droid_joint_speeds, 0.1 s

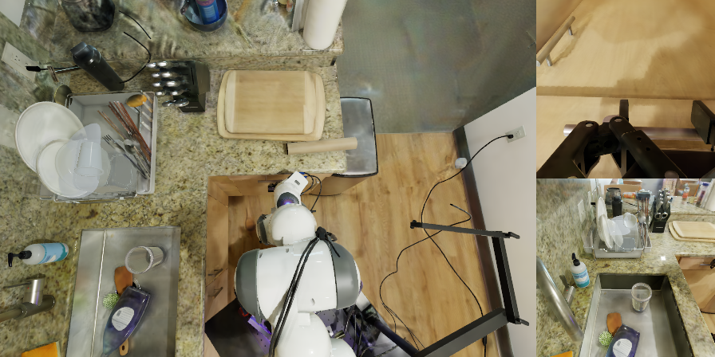R joints -25 36 -11 -141 -10 198 11, 436 -309 59, 27 -24 -93, 58 81 -4, 61. Camera 312 -126 1123, 17 -13 -98, -60 -80 0

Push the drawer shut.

[-0.04, -0.01, 0.02, 0.01, -0.03, -0.03, 0.00, 0.32]
